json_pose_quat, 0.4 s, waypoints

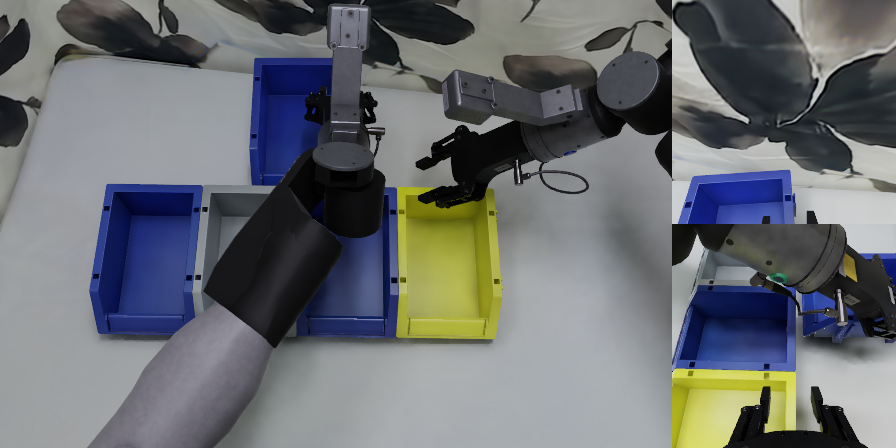R 507 -48 114, -2 70 -71, 100 0 -3, 38. L 640 61 95, 80 3 -60, 0 -100 -4, 35. Camera 147 63 850, 38 0 -93, 1 -100 0
{"right": {"position": [0.507, -0.048, 0.114], "rotation": [0.277, -0.659, -0.650, -0.257], "gripper": 0.038}, "left": {"position": [0.640, 0.061, 0.095], "rotation": [0.020, -0.894, 0.009, -0.447], "gripper": 0.035}}

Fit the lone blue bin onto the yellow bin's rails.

{"right": {"position": [0.507, -0.049, 0.114], "rotation": [0.277, -0.659, -0.650, -0.258]}, "left": {"position": [0.643, 0.061, 0.112], "rotation": [0.015, -0.892, 0.006, -0.452], "gripper": 0.038}}
